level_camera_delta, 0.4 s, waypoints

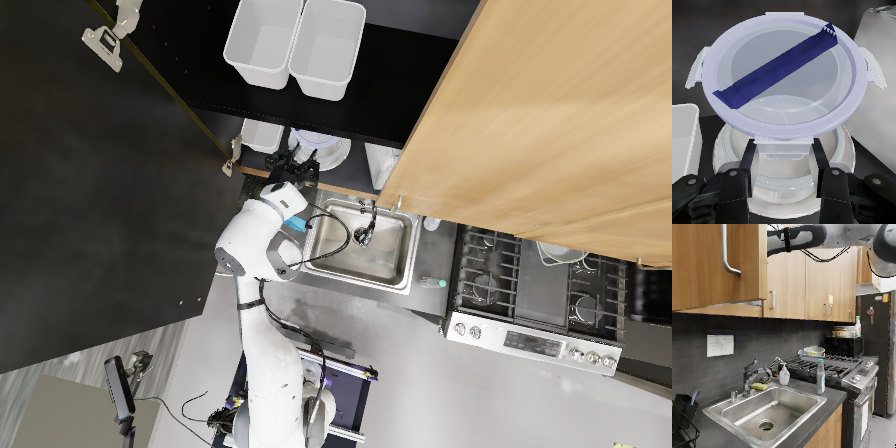R -74 652 310, 36 41 84, 92 0 -39, 41. Camera 1379, 0 98 18, 100 0 0

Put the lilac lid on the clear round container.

R498507496484500507460
